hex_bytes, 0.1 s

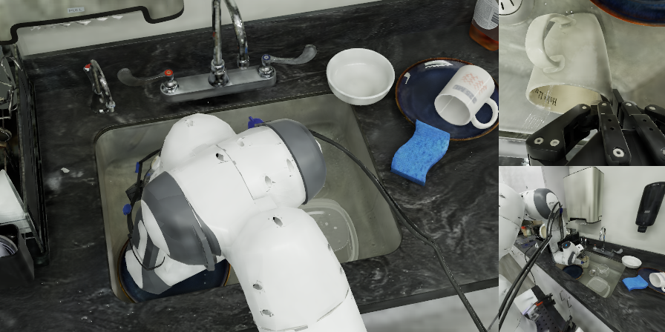R -191 1210 826, -29 74 60, -86 7 -50, 10. Camera 1165, 0 82 58, 100 0 0

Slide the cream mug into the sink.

8008008008018157FD9C5
